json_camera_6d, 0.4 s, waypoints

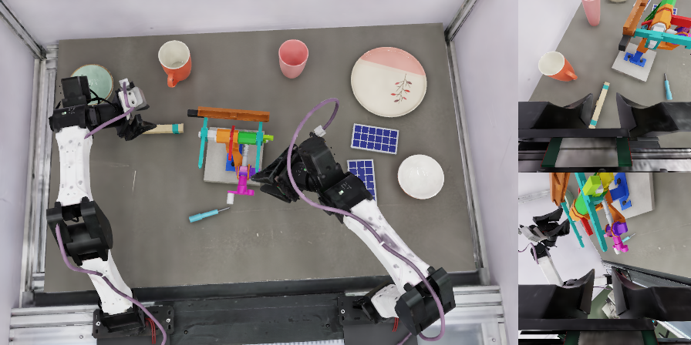R 7 19 1250, -65 -15 74, 52 63 58, 33. L -271 -139 1360, 82 -20 54, 36 91 -22, 47. Camera 1441, 0 -26 -97
{"right": {"position": [0.007, 0.019, 1.250], "rotation": [0.552, -0.764, 0.334, 0.516, 0.627, 0.583], "gripper": 0.033}, "left": {"position": [-0.271, -0.139, 1.360], "rotation": [0.447, -0.376, -0.811, 0.363, 0.906, -0.220], "gripper": 0.047}}

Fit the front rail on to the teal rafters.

{"right": {"position": [0.017, 0.031, 1.238], "rotation": [0.555, -0.708, 0.437, 0.483, 0.702, 0.524], "gripper": 0.033}, "left": {"position": [-0.281, -0.127, 1.385], "rotation": [0.639, -0.225, -0.735, 0.152, 0.974, -0.166], "gripper": 0.048}}
